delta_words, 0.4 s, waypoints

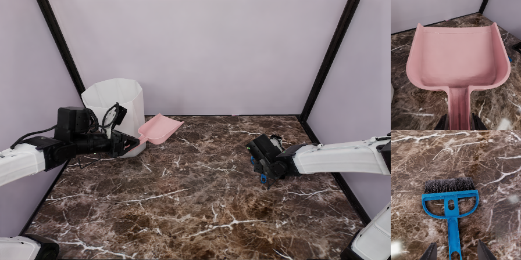R 267 596 493, 26 70 67, 93 -1 -36, 40. L -206 460 480, 69 47 55, 70 -25 -67, 23. Camera 676, -1 65 76, 100 1 0

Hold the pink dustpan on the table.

R right 0 tipaway 0 L right 5 down 133 near 2 tipaway 8 cw 12 tipleft 15 close 23
